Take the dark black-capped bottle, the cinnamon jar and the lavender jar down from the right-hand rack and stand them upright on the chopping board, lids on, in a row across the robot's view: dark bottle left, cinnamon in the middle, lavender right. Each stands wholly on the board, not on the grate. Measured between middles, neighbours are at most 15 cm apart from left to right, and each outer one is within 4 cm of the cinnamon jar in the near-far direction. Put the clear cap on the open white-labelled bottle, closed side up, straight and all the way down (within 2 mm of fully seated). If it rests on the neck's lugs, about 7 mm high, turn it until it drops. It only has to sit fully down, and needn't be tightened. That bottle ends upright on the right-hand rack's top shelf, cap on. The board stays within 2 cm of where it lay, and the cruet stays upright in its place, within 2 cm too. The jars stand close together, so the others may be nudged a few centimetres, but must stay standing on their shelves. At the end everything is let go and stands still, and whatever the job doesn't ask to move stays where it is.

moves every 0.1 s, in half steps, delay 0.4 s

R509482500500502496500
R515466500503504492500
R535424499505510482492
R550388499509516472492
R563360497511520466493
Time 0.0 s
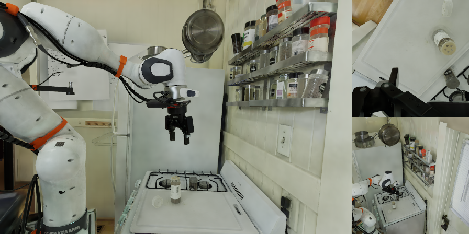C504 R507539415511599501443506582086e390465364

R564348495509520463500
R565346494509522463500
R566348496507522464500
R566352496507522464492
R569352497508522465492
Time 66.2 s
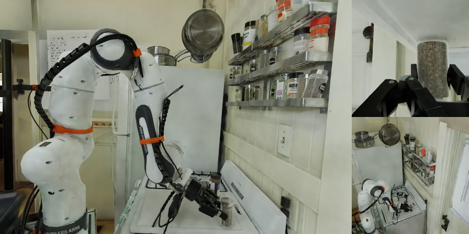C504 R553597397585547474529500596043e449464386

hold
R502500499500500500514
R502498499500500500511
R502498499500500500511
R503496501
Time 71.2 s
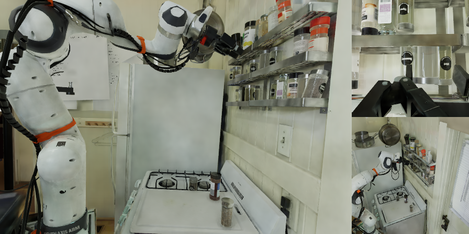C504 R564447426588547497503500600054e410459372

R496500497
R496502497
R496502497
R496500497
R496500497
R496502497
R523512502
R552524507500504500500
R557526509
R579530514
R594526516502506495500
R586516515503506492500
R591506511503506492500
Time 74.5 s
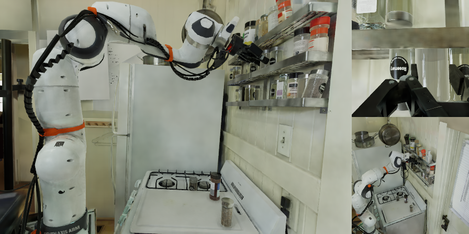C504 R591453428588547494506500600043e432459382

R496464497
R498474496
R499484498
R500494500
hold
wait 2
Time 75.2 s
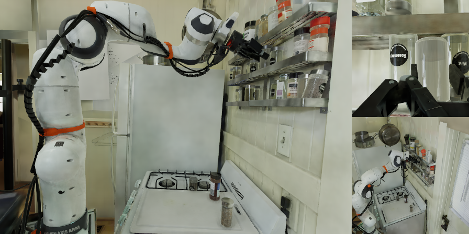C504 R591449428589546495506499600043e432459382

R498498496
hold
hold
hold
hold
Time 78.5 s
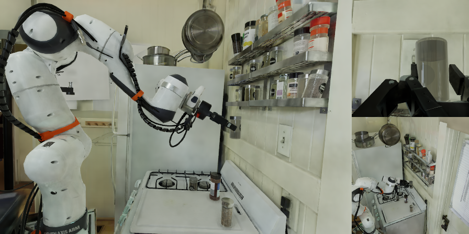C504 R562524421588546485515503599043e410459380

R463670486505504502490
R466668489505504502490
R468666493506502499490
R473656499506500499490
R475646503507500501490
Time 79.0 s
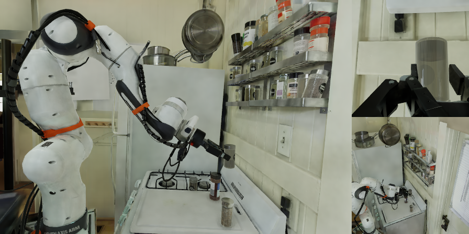C504 R558553419587546483517502598043e421458383

R478628506505498502490
R481612507505498502490
R484590508507498501490
R486576509507496501490
R487556510506496499490
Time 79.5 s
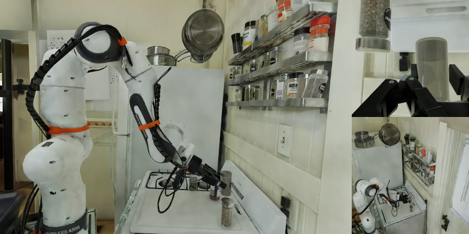C504 R556580417587546481520502598043e438461387

R486542509506496499490
R485528509506496499490
R482518508506496499490
R481512507504496500490
R481510507504496500490
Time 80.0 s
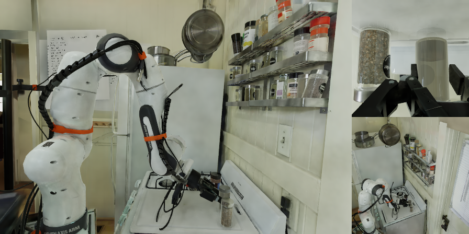C504 R555594416586547481521502598043e450465389

R480508505504496500490
R480510505504496500490
R481510502
R481508498
R485504496
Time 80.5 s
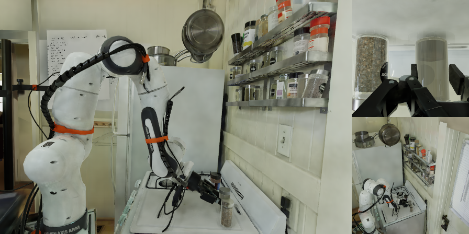C504 R556596417587546481520502598043e453466390

R487504495
R487504495
R489504496
R491504495
R496504495
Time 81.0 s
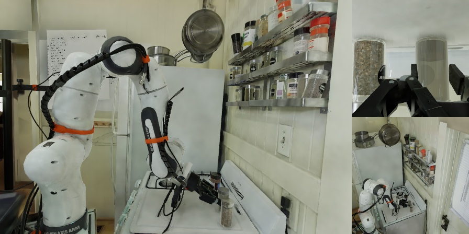C504 R555596418587546483519500598043e453466390

R496504497
R498504496
R499504498
R499504498
R499504498
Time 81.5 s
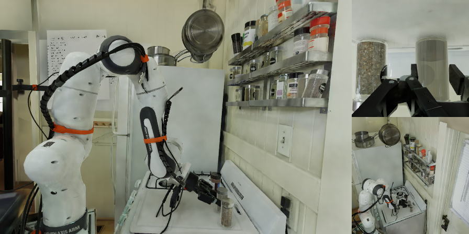C504 R554596418587546484518500598043e452465390

R499504498
R499504498
R499504498
R499504498
R499504498
R499504498
R499502498501502502514
R499502498501502502512
R499502498501502502512
R506494499499500498505
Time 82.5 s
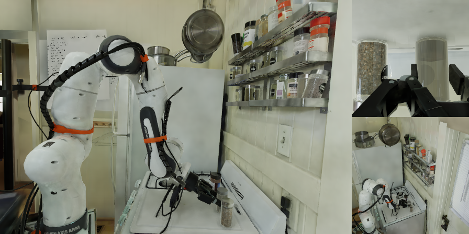C504 R553596418587546484518500598043e451465390

R500480504
R488472508
R462452513
R439432520
R414410525497498495500
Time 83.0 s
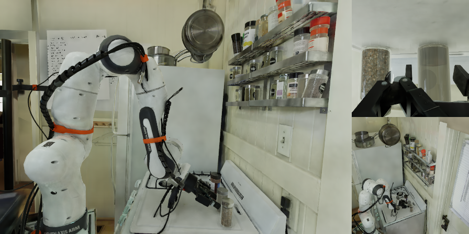C504 R552598417586549483519500598055e451465390

R403394523497496493500
R402392517497496493500
R408396510496496491500
R428412503494496492500
R446430499494496492500
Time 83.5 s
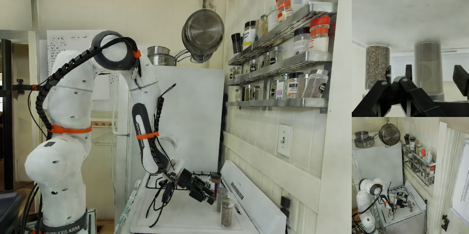C504 R544594420585550483521499598055e443463390

R470452496495498494500
R485468496496498495500
R495478498496498495500
R498484501496498495500
R498484501496498495500
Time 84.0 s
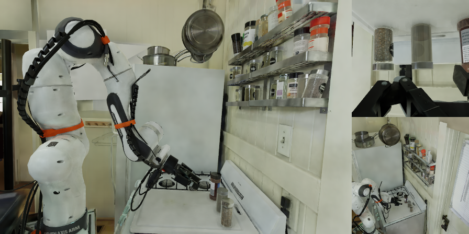C504 R530581423585549483520499598055e421459386

R499484503496498495500
R500484500
R500486500
R501490497
R501496497
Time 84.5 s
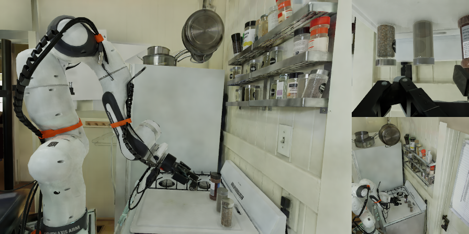C504 R529580422586549483520499598055e417458385

R503498496
hold
hold
hold
hold
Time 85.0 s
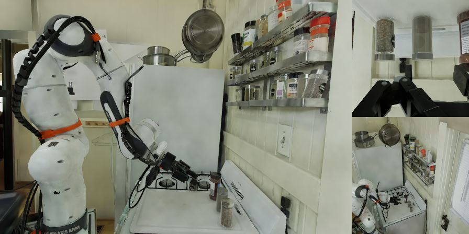C504 R529578422587547483519500598055e415459385

hold
hold
hold
hold
hold
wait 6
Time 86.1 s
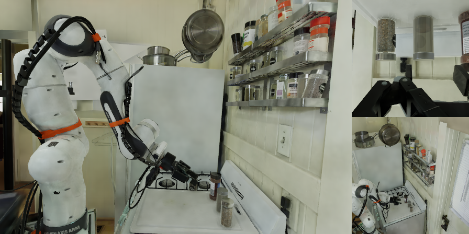C504 R529578422587547483519500598055e415459385

done
